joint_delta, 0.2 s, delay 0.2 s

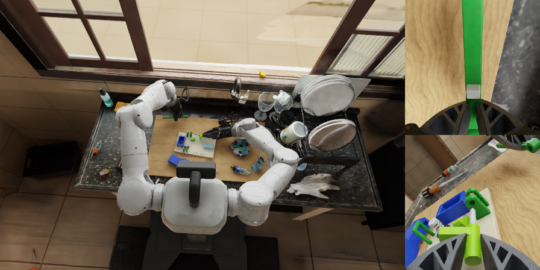R joints -30 -49 -1 -65 80 12 61, 433 -18 53, -7 96 -26, 80 -10 -59, 14. L joints 159 80 -110 -58 93 -6 51, 551 126 58, 5 -27 -96, 99 10 2, 12. Camera -178 -25 1209, 47 2 -88, 6 -100 1

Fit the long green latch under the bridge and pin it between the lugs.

R500500500500500500500486 L394470491290360381282488
